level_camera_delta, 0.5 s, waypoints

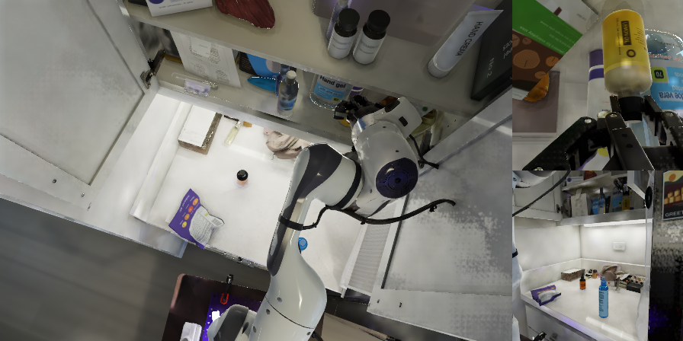R 247 779 419, 6 65 76, -100 0 7, 27. Camera 1433, 0 95 30, 100 0 0

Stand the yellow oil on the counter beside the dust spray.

R490499475500500500473
